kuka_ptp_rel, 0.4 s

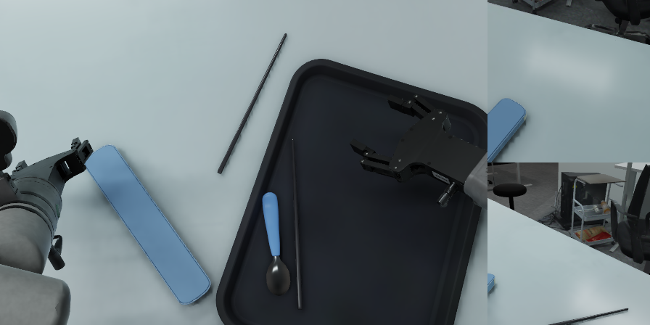R joints -8 108 -81 -125 -115 -71 140, 348 -152 171, 63 56 -54, 69 -72 6, 64. L joints -23 -117 96 132 177 117 -224, 357 237 143, 55 11 -83, 30 -95 7, 64. Camera 155 27 826, 25 -3 -97, -10 -99 0

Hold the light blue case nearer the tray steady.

R: PTP_REL {A1 7.96, A2 -0.16, A3 -6.36, A4 -3.32, A5 -6.38, A6 -7.61, A7 8.51}
L: PTP_REL {A1 -10.46, A2 -0.67, A3 6.98, A4 -8.58, A5 -0.85, A6 8.74, A7 -18.72}
